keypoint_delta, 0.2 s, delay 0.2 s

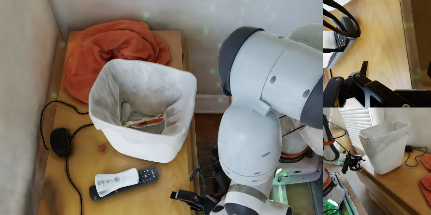R 57 1038 274, -73 61 31, 59 79 -14, 89. Camera 1022, 0 86 51, 100 0 0

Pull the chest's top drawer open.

R527501491523514544527512508
